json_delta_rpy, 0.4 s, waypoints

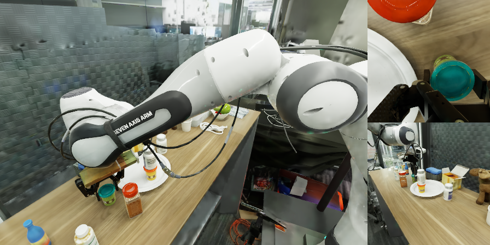R 698 171 41, 0 0 -100, 40 92 0, 51. Camera 301 429 530, 37 -79 -49, -90 -43 0

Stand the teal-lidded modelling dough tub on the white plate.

{"arm": {"position": {"x": 0.0, "y": -2.0, "z": 22.1}, "rotation": {"roll": -0.1, "pitch": 0.1, "yaw": -0.3}, "grip": 0.14}}
